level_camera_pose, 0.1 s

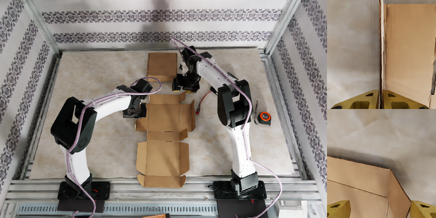R 68 899 618, -31 95 8, 95 31 8, 49. L -141 924 507, -5 97 25, 100 6 -2, 1. Camera 966, -1 87 50, 100 2 0
R517725404469595508595531508049 L465731377495597525600506498001

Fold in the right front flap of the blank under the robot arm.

R517730404485599505599515502050 L465731377494597525600506498000
